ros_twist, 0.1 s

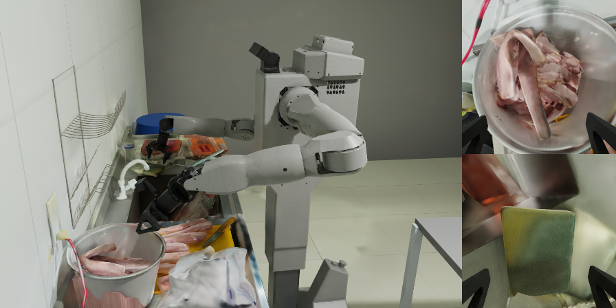R 583 -604 80, 31 4 -95, 86 -44 26, 89. L 588 520 299, 68 -21 -70, -30 -95 -1, 88. Base. Camera 497 1723 950, -13 -93 -34, -99 14 0

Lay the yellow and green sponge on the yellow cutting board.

right_twist: {linear: {x: 0.000, y: 0.000, z: 0.000}, angular: {x: 0.00, y: 0.00, z: 0.00}}
right_gripper: {position: 0.090}
left_twist: {linear: {x: 0.000, y: 0.000, z: 0.000}, angular: {x: 0.00, y: 0.00, z: 0.00}}
left_gripper: {position: 0.090}
cmd_vel: {linear: {x: 0.007, y: 0.000}, angular: {z: 0.00}}
